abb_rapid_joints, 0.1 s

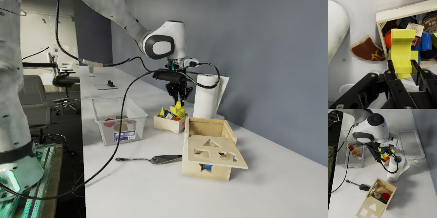R joints 4 9 -4 -118 12 140 -34, 631 16 135, 22 13 -97, -44 90 2, 30. Camera 217 -640 351, 43 85 -31, 90 -44 4
MoveAbsJ [3.7,8.7,-4.3,-118.1,11.9,139.7,-33.8], vmax, fine, tool0;
g_MoveTo 29.9;

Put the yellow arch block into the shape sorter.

MoveAbsJ [3.7,8.2,-4.6,-117.7,10.3,137.8,-33.0], vmax, fine, tool0;
g_MoveTo 0.0;
